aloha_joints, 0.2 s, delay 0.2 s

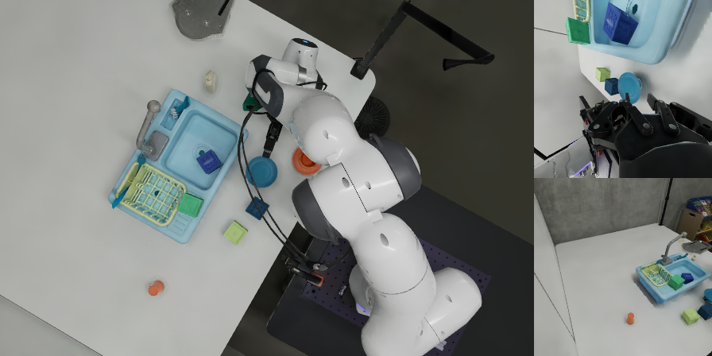R joints -26 52 -13 -100 43 103 105, 445 -189 83, -11 75 -65, 12 -64 -76, 47. Camera 391 -66 1319, 1 -4 -100, -88 -48 1
[-0.452, 0.914, -0.235, -1.737, 0.753, 1.796, 1.830, 0.53]

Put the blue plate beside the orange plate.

[-0.469, 0.931, -0.222, -1.719, 0.734, 1.783, 1.844, 0.53]
